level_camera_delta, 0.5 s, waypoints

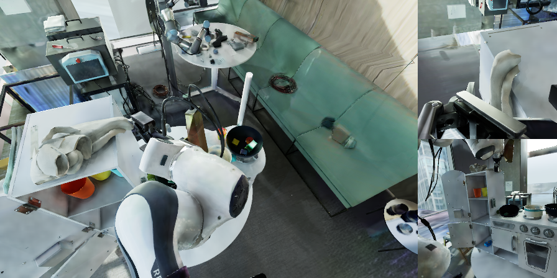R -194 425 311, -72 31 62, 12 94 -32, 88. Camera 1284, 0 82 57, 100 0 0

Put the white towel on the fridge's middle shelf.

R430530564500500500500
